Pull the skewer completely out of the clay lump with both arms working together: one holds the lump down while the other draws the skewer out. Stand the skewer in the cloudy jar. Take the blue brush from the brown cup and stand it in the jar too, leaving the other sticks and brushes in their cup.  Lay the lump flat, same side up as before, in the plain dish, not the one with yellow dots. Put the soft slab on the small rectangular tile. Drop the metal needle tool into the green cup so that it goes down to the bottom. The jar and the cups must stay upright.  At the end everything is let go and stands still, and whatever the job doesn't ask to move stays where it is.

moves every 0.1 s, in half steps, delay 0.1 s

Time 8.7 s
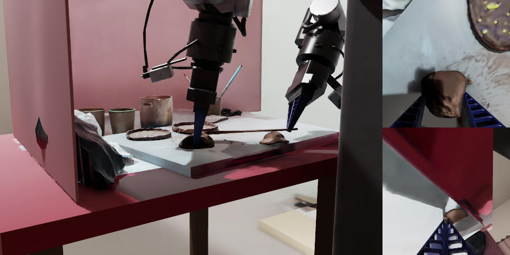C511 R548545478465582455517458411003e631461484 L498548467480598501507500600054e502462404

R527500506
R527500506
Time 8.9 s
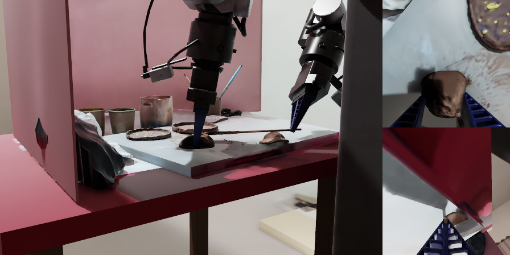C511 R550545478465582455517458411003e632461484 L498548467480598501507500600054e502462404

R532498505
R534498505
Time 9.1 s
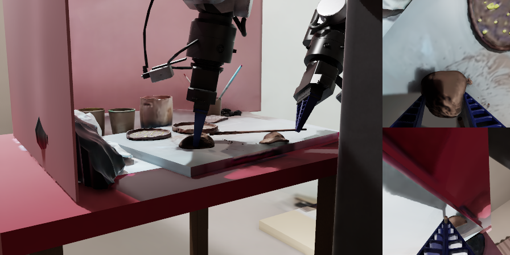C511 R554545479465582455517458411003e634460484 L498548467480598501507500600054e502462404

R533498507
R531498507
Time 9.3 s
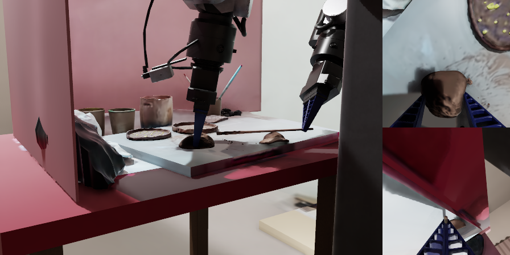C511 R557545479465582455517458411003e637459484 L498548467480598501507500600054e502462404

R517498505
R504500501
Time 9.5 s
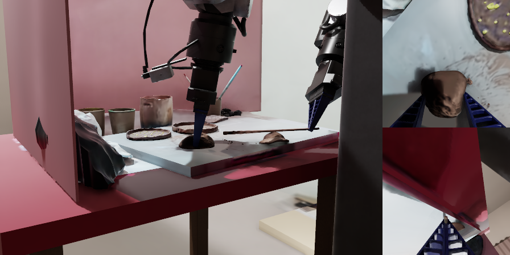C511 R560545480466582455517458411003e639459484 L498548467480598501507500600054e502462404

R496498501
hold
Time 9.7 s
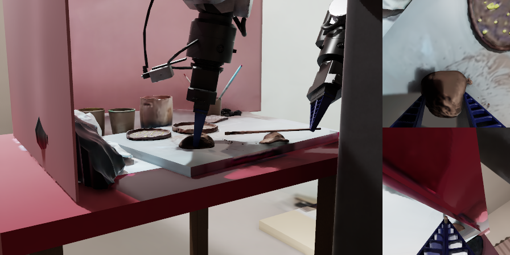C511 R561545480466582455517458411003e640458484 L498548467480598501507500600054e502462404

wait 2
R504468501 L499478502
R510438503 L499454502
R509422511506492500498 L499454527502508501490
